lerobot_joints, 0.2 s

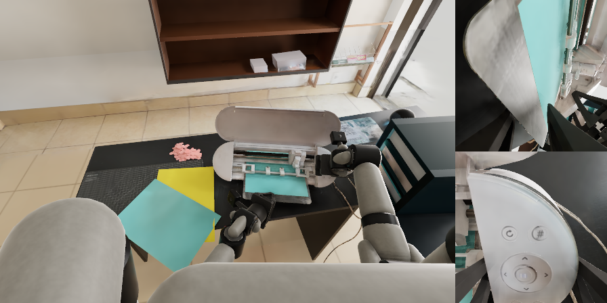R joints 3 9 8 -102 6 64 -4, 564 -282 75, 55 -4 -84, -10 -100 -1, 69. L joints 21 9 -29 -93 82 7 5, 467 -76 35, 75 -54 -39, 34 -18 92, 29. Torso joints 680. Base. Camera 66 58 687, 69 1 -73, 1 -100 -1
{"right_j1.pos": 3.0, "right_j2.pos": 8.6, "right_j3.pos": 8.3, "right_j4.pos": -102.0, "right_j5.pos": 5.8, "right_j6.pos": 64.3, "right_j7.pos": -3.5, "right_grip.pos": 77, "left_j1.pos": 21.0, "left_j2.pos": 8.6, "left_j3.pos": -28.6, "left_j4.pos": -93.3, "left_j5.pos": 81.8, "left_j6.pos": 6.5, "left_j7.pos": 5.4, "left_grip.pos": 33, "t1.pos": 680.0, "forward.pos": 0.0, "left.pos": 0.0, "turn_left.pos": 0.0}

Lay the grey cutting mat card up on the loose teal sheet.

{"right_j1.pos": 3.0, "right_j2.pos": 8.6, "right_j3.pos": 8.3, "right_j4.pos": -102.0, "right_j5.pos": 5.8, "right_j6.pos": 64.3, "right_j7.pos": -3.5, "right_grip.pos": 60, "left_j1.pos": 20.6, "left_j2.pos": 8.0, "left_j3.pos": -28.6, "left_j4.pos": -92.3, "left_j5.pos": 81.8, "left_j6.pos": 6.5, "left_j7.pos": 5.2, "left_grip.pos": 33, "t1.pos": 680.0, "forward.pos": 0.0, "left.pos": 0.0, "turn_left.pos": 0.0}
